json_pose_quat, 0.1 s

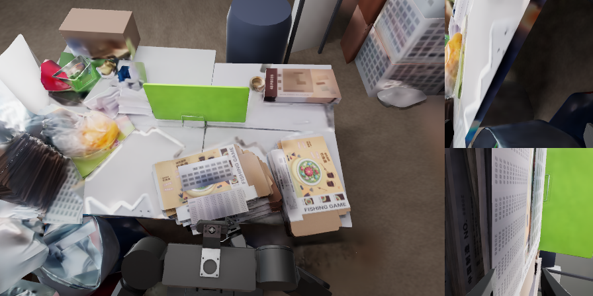R 246 -52 146, 86 42 -30, 27 13 96, 34. L 103 361 52, 89 18 -41, -31 -42 -85, 98. Camera -101 -35 1410, 51 2 -86, 5 -100 1
{"right": {"position": [0.246, -0.052, 0.146], "rotation": [0.313, 0.427, 0.683, 0.504], "gripper": 0.034}, "left": {"position": [0.103, 0.361, 0.052], "rotation": [0.351, -0.734, 0.409, -0.412], "gripper": 0.098}}

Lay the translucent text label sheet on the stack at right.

{"right": {"position": [0.245, -0.050, 0.142], "rotation": [0.311, 0.427, 0.684, 0.503]}, "left": {"position": [0.101, 0.361, 0.052], "rotation": [0.349, -0.736, 0.413, -0.408], "gripper": 0.100}}
